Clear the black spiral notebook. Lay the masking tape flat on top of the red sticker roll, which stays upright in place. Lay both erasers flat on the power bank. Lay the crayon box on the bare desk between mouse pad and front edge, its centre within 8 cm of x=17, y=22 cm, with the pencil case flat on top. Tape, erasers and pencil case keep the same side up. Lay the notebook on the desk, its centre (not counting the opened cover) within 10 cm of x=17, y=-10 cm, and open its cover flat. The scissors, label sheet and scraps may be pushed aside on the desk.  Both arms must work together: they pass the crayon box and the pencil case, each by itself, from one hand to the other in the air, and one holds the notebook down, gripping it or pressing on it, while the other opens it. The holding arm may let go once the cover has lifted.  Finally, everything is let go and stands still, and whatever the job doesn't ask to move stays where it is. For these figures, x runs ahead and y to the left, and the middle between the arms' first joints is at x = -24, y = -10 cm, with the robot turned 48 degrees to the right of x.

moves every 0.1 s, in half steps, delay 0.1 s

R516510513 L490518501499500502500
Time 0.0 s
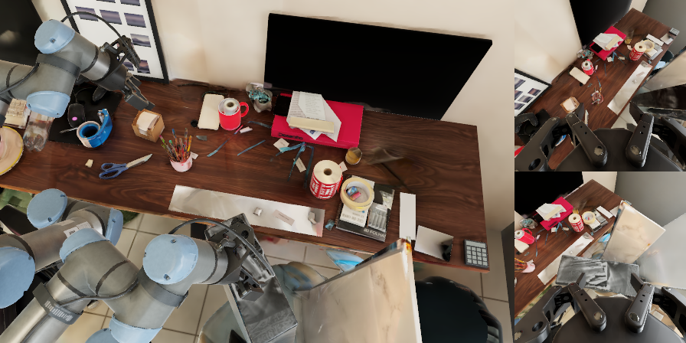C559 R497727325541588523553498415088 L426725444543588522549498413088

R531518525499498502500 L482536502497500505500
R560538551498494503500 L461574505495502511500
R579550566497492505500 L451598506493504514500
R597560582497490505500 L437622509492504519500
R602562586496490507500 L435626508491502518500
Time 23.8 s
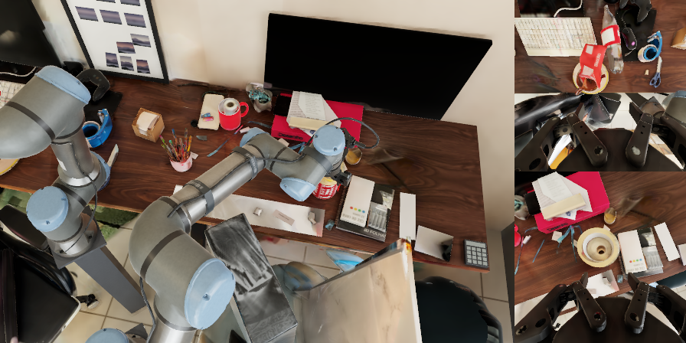C559 R557785412513596523586500449081 L276744460500600500598500481087

R609534399501462498505
R592572414501474498505
R575600430500488500500
R540628461
R518632483
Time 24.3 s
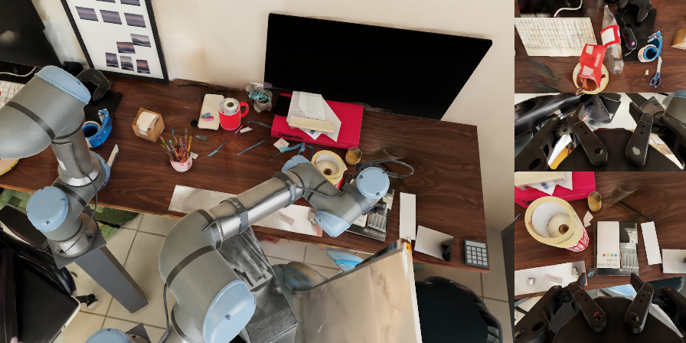C559 R578798393510596526594499467087 L276744460500600500598500481087

R500610500
R499582502
R497542501
R497522501
R497506501
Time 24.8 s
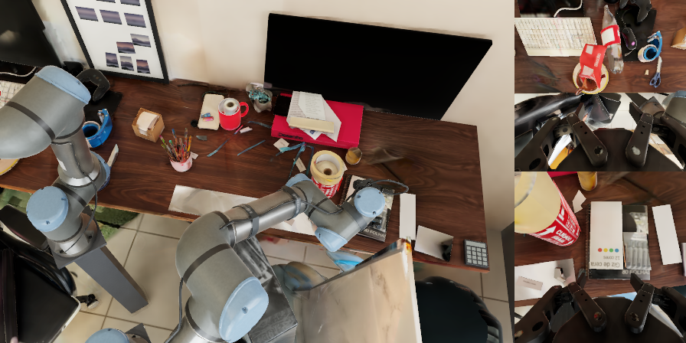C559 R579816392510596526594500467087 L276744460500600500598500481087

R499504502
R499504502
R499504502
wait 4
R497518498
R494536494
R493544496
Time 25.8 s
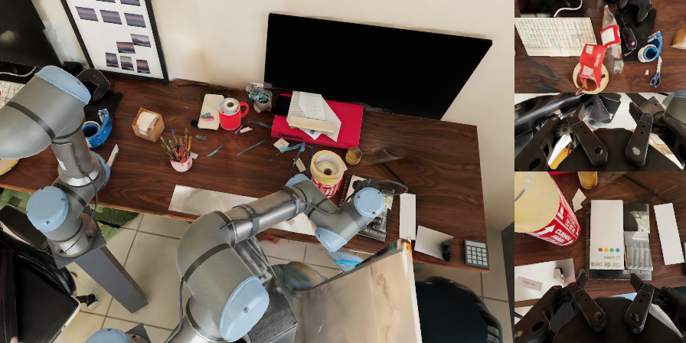C559 R579818392509596526594500467087 L276744460500600500598500481087

R497540498
R501534503
R501534506
R506522516
R510508528
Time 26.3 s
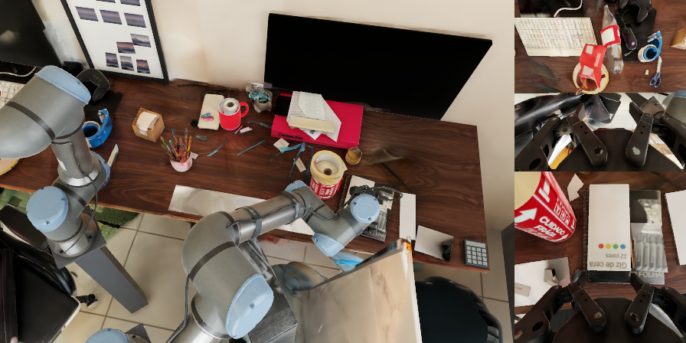C559 R579827392509596526594500467087 L276744460500600500598500481087

R515500536
R512500537
R513500535
R513500535
R513500535
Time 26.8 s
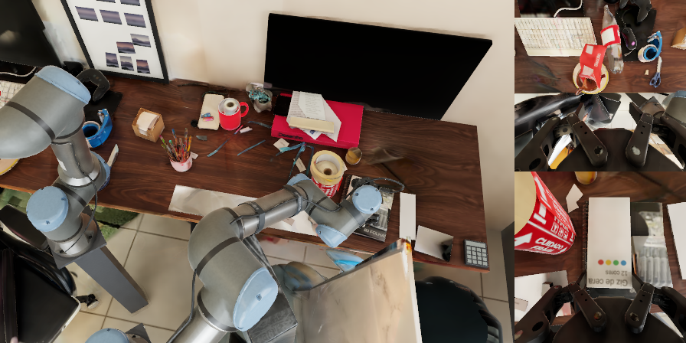C559 R581827400509596526594500467087 L276744460500600500598500481087

R511500534
R507500522500502500460
R504502508500502500460
R500502500500502500460
R500502500500500500460
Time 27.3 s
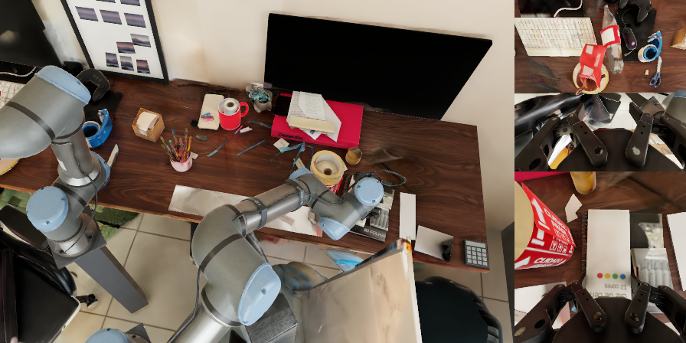C559 R583827405510596526594500466082 L276744460500600500598500481087

R500502500500500500460
R498502499500500500460
R498482499 L519502508498498499500
R498460499 L538504515498494499500
R500418500 L577508529497490498500
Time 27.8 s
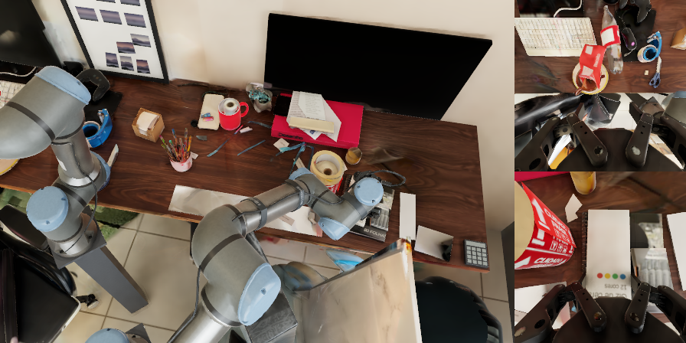C559 R583827405509596526594500466082 L277744461500600499598500482087

R503384502 L598512536496486499500
R503358502 L624514548494484498500
R502350501 L629516551494482498500
R496344502 L636516551494482498500
R489346502 L636516548493482500500
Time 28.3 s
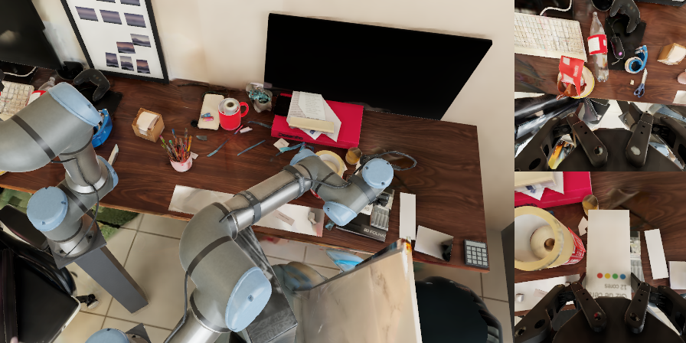C559 R583801405509596526594500466082 L302747470502600496600498493087

R461356508 L637516542491482499500
R437366512500498500490 L640516539492482497500
R397402519500476500490 L641518530492482497500
R376432521500456500490 L644516525494482498500
R358470527503450499490 L645518516494480498500
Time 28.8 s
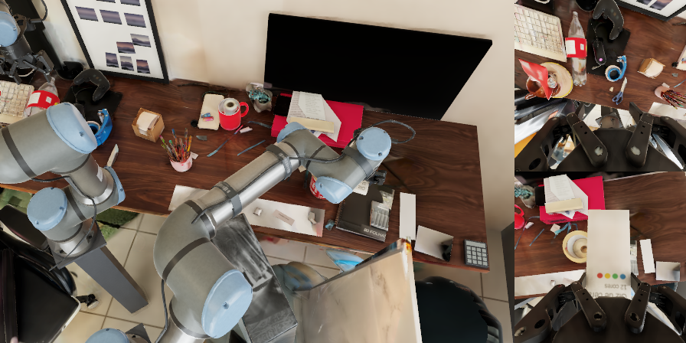C559 R570773407507596526597500474082 L333750479504599490600497507087

R358482527503458499490 L645518512494480498500
R355496527501462498490 L646518503492482497500
R354494526500462500490 L645518497492482497500
R354496526500462500490 L645516490492482497500
R357494525500462500490 L644514485494482498500
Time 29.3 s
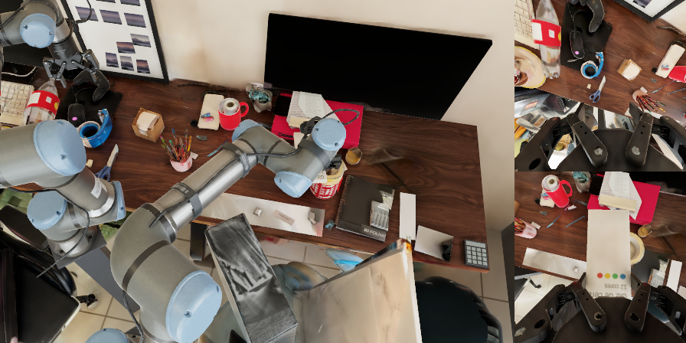C559 R537771413498596527600500507082 L366754481507599486597496522087

R357496525501462498490 L643514475493482500500
R357496525503462499490 L642514469494482498500
R354496526503462499490 L640516462494482498500
R355496527500462500490 L638516457494482498500
R354500526500454500490 L637516449494482498500
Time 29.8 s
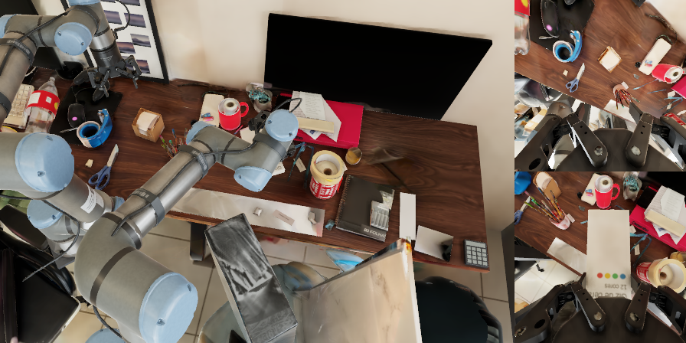C559 R505772419490596526593500537082 L399757474510598482593497536087

R355504524500444500490 L635516443494484498500
R371520521502460501490 L632516438494484498500
R391536520500484500490 L629516434494484498500
R440546511 L628516429494484498500
R475546505 L625514426494484498500
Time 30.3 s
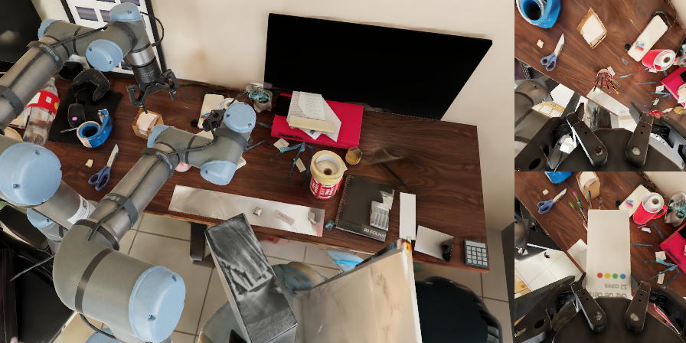C559 R476777424483596521580501560082 L429761461514597479588498548087

R501528498 L626516425491482499500
R501514498 L625518426492480497500
L616526433494484498500
L604532439497490498500
L562544464
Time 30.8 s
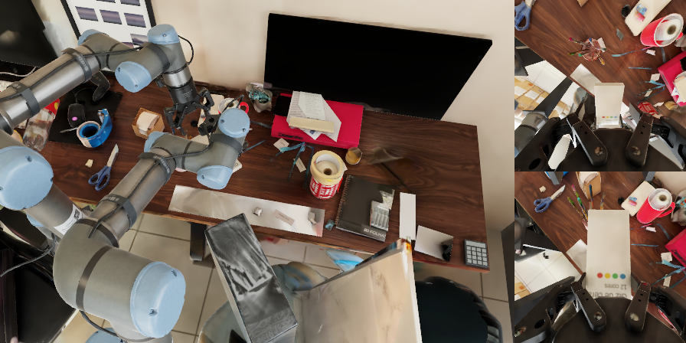C559 R474781425483596522580500560082 L457765444518595476581499559087

L527548484
L501534498
L500514500
hold
hold
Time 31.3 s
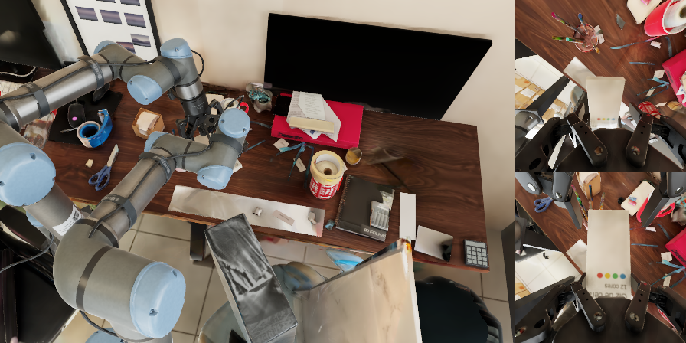C559 R474781425483596522580500560082 L462772441519595475580500560087

L502516497
L504530491500504500500
L506540487
L505536489
L505534492
L505532492
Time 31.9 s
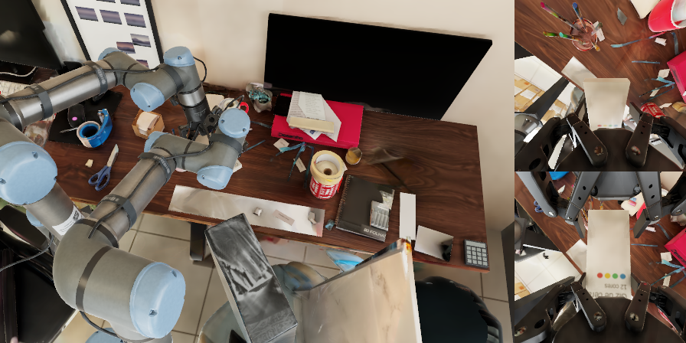C559 R474781425483596522580500560082 L463778439518595475581500558087

L504520493500500500460
L502508497500500500460
L500498500500500500460
L500498500500500500460
L500498500500500500460
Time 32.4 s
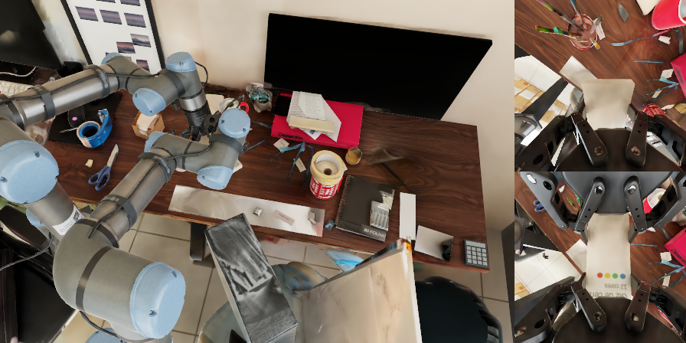C559 R475781425484596522580500560082 L464781438518595475581500558077

L500500500500500500460
R498500499500498500514 L499500502
R499500497500498500506
R512500482500498500506 L486498517
R526502467 L475498534500500500460
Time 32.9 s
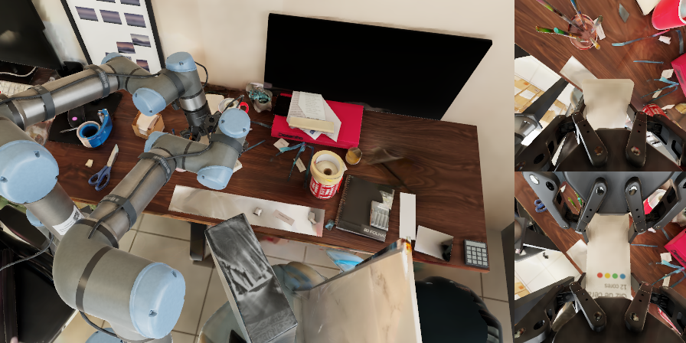C559 R474781424483596522580500560084 L464781438518595475581500558075

R555508457500506500500 L455476540500500500460
R573514462500512500500 L446454531500500500460
R608524466500522500500 L406464522502516501490
R626532468500526500500 L377490520502530501490
R644534470500530500500 L351514515502540501490
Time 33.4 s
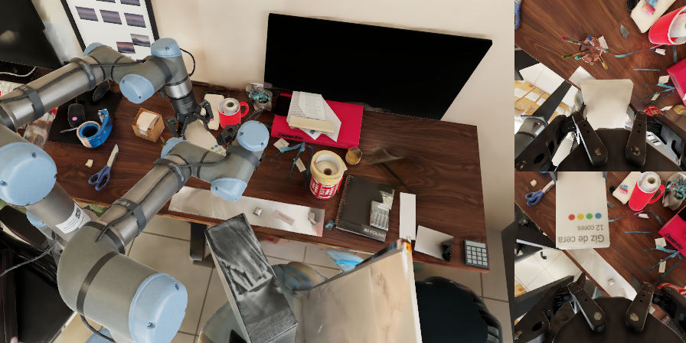C559 R490784416485596523585500553087 L450776445517595474584500554075

R644536470500530500500 L351518515500540500490
R646536471500530500500 L350522514501538498490
R644536470500530500500 L351524515500538500490
R644536470498530499500 L350524514500536500490
R644536470498530499500 L351524515500536500490
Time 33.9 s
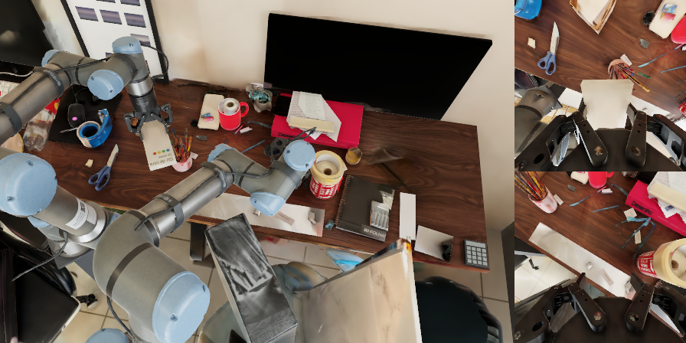C559 R522791410491596527595500532087 L416780449508595471597500526075

R644538470498530499500 L350524514501534498490
R642536469500530500500 L353522513502534501490
R643538467500530500500 L353522513502534501490
R645536468500530500500 L353522513502536501490
R645538468500530500500 L351524515500536500490
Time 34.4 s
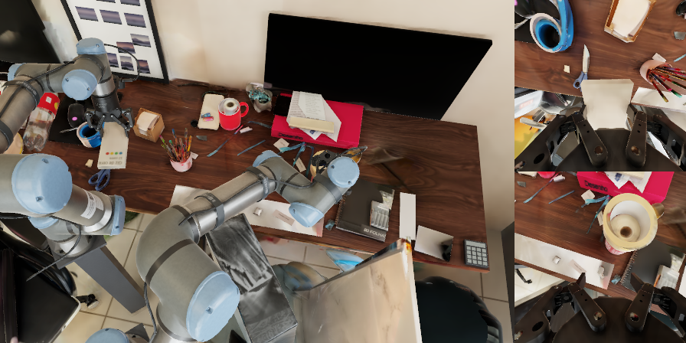C559 R554798403498596528600500509087 L383785452500596471600500499075

R642538469499530502500 L351524515500536500490
R642540466499534502495 L351526515500536500490
R643540467499540502495 L351526515502538501490
R633542468500532500495 L355538513502542501490
R621544472498522499500 L360550513500544500490
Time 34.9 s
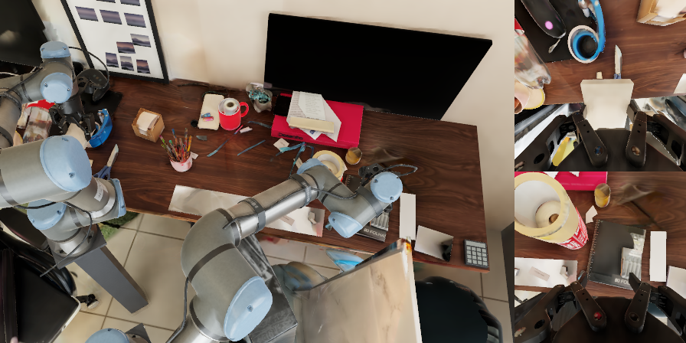C559 R586806397504596528599500483082 L349790456491596473595500469075

R578548479498510499500 L386584509500530500490
R544548488 L411608508500512500490
R512534493 L456626502
R505518496 L480626501
R502504497 L499600497
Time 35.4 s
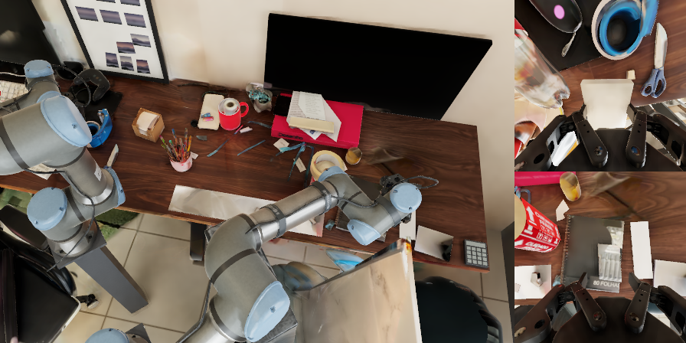C559 R600814394507596527597500476082 L328811458487596475589500455075

R501504498 L501574498
R501504498 L501534498
R501504498 L501516498
R501504498
R501504498
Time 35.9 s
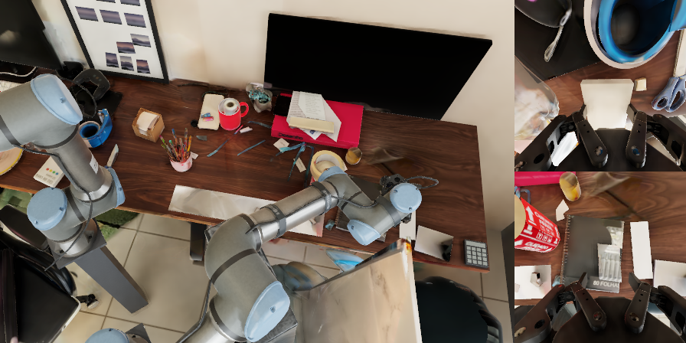C559 R600814394507596527597500476082 L328823458487596475589500455075

hold
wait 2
R506514502500496500500 L500508500
R512528503500494500500 L500516500
R512536503500492500500 L500522500
R509534504 L500524500
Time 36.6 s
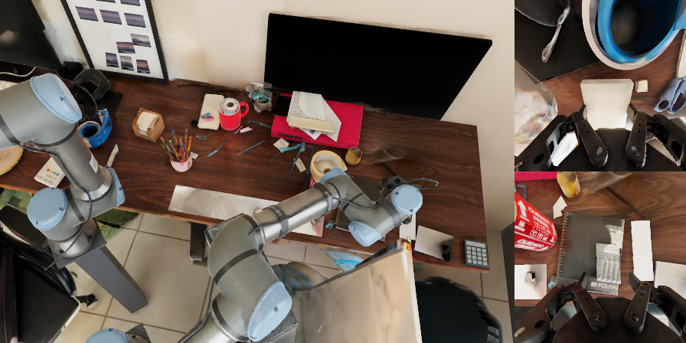C559 R601818394506596527598500478082 L328825458487596475589500455075

R503530502 L500524500
R503528502 L499524497
R500526500 L499514497500500500514
R500528500 L501508498500500500513
R498518499502498501460 L500502500500500500513
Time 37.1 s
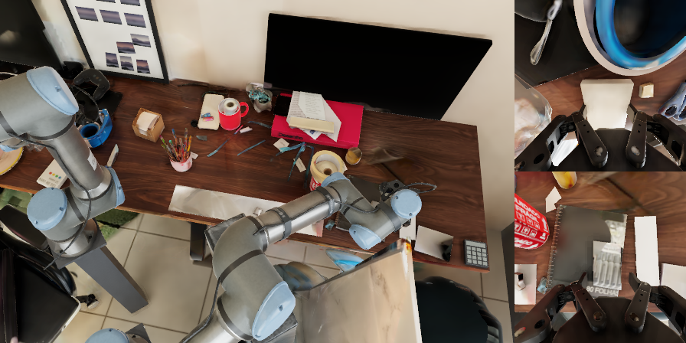C559 R602824394506596527598500479082 L328830458487596475589500455078

R498510499502498501460 L500500500498500499508
R498502499500500500460
R497502501499500502460
R497502501499500502460
R497502501499500502460
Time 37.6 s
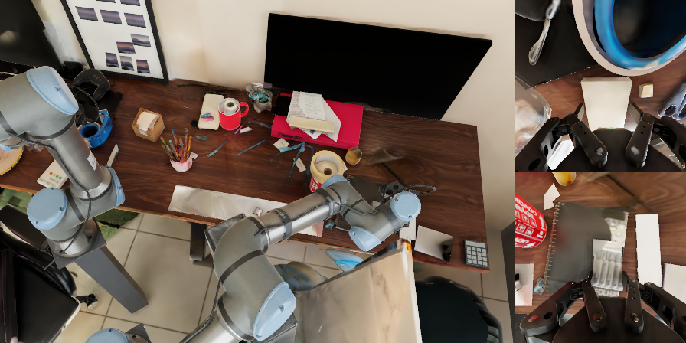C559 R602826394506596527598500480056 L328830458487596474589500455088

R499502502500500500460
hold
hold
hold
R497480501
R497458501
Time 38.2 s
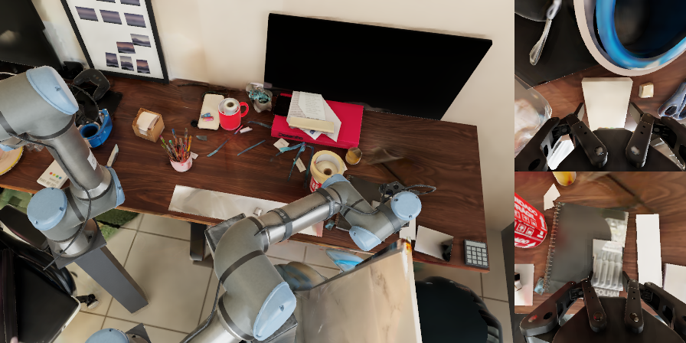C559 R602826394505596527598500480056 L328830458487596474589500455088

R499410502 L500482500
R503374502 L500462500
R501348503 L499420502
R495344504 L499396502
R468346512 L522376500
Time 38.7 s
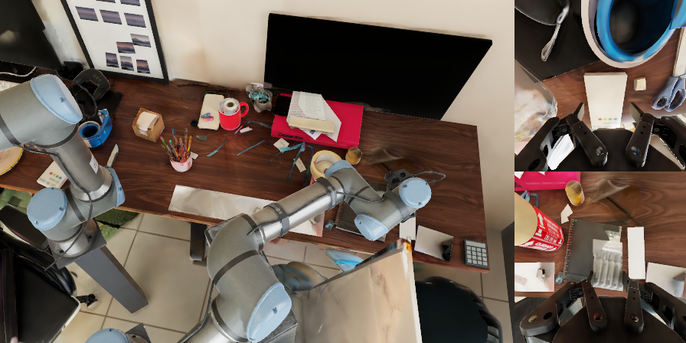C559 R602805394505596527598501480056 L328821458488596474589499455088

R442356519 L545376496
R399396530501488498490 L588396493499488502500
R377428534501476498490 L611418491497474501500
R357468540501470498490 L633448487494466501500
R356480542500474500490 L637458487496466499500
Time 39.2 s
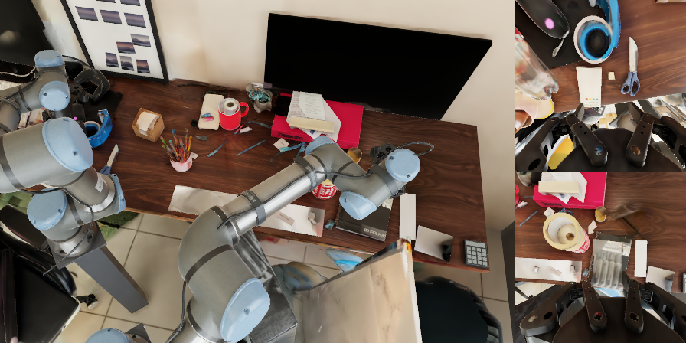C559 R583781399503596527599500489056 L344798456490595471593499464088

R350496543500476500490 L641468485494468501500
R352496544500476500490 L642470488496470499500
R353496542503476499490 L640472487494472501500
R353496542503476499490 L642472488496472499500
R353496542503476499490 L641470485494470501500
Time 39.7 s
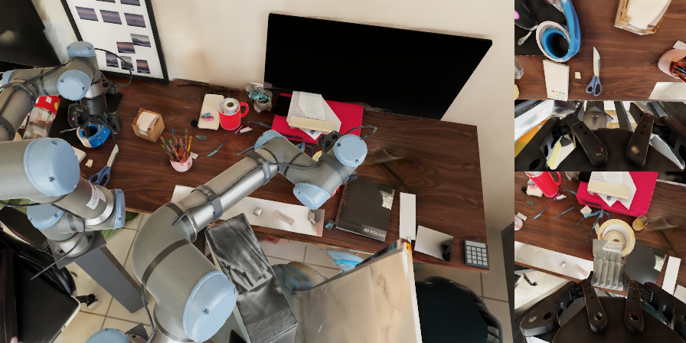C559 R550781408497596527600501508056 L376790453498594466599498487088

R353498542501478498490 L641470485496470499500
R353496542501478498490 L641472485496470499500
R353498542500478500490 L643472486496472499500
R353496542500476500490 L643472486494472501500
R353498542500476500490 L641472485494472501500
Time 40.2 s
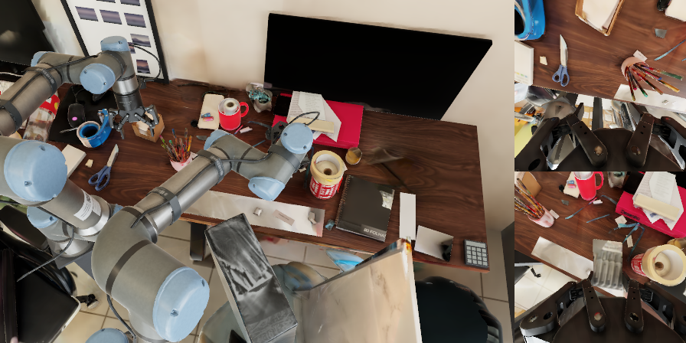C559 R516782418493596526597500526056 L408783450506593463599498511088

R351498541501478498490 L640472487494470501500
R353500542501478498490 L640472487496470499500
R361498540503480499490 L642472488496470499500
R369498539502480501490 L643472486496472499500
R403496527502484501490 L633474487496474499500
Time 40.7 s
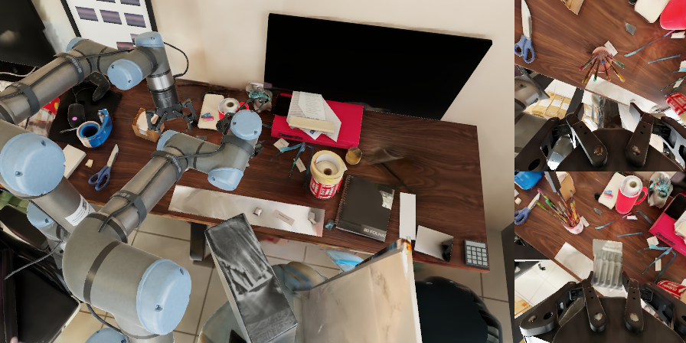C559 R483782427488596525590500543056 L440777447515591461594499534088

R426496521500488500490 L623476487496476499500
R467496510 L590482490496480499500
R484496506 L568486495497486501500
R502496501 L531494496500494500500
R502496501 L516498498
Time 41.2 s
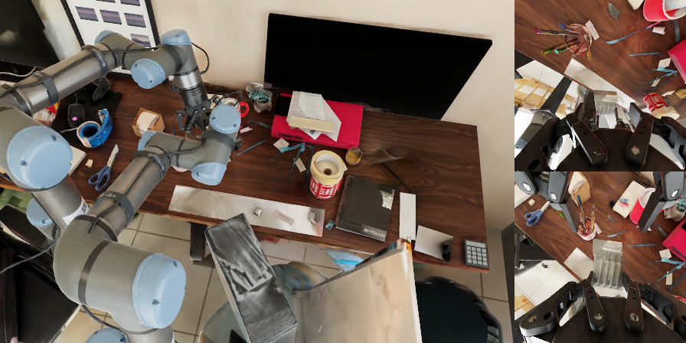C559 R471783430487596524587500549056 L462773445521590461588500548088

R502496501
R500496500
R500496500
hold
hold
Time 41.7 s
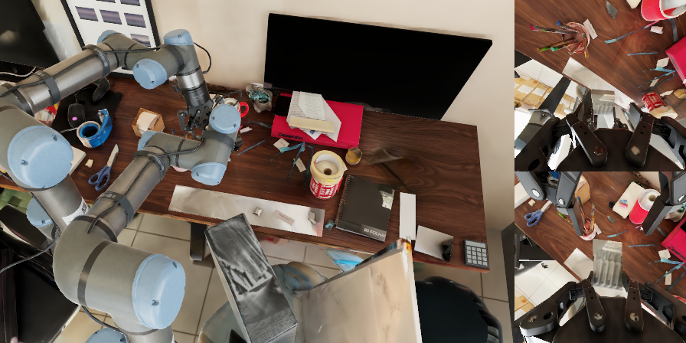C559 R471782430487596524587500549056 L463772445521590462588500548088

hold
L497514493500500500488
L496530488500500500488
L498538484500500500487
L503532485
